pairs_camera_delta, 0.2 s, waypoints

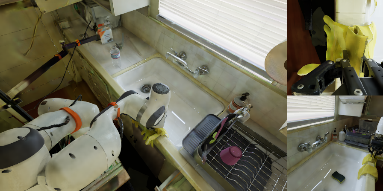R 65 183 843, -1 62 79, 79 -48 38, 21. Camera 1006, 0 -61 -79

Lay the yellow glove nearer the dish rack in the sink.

position x=+15 y=-41 z=-38 rotation rx=+0.4 ry=+0.6 rz=-0.2 grip=-21
